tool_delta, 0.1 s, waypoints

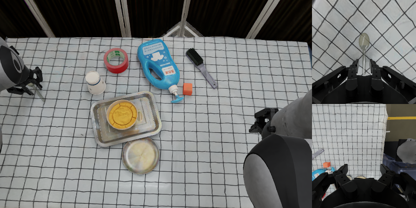R 243 526 94, 0 100 -2, -3 -2 -100, 85. L -465 800 379, 1 100 -2, 75 1 66, 29. Camera 834, 1 93 37, 100 -1 0

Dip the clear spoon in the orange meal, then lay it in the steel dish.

L504501510500501499499
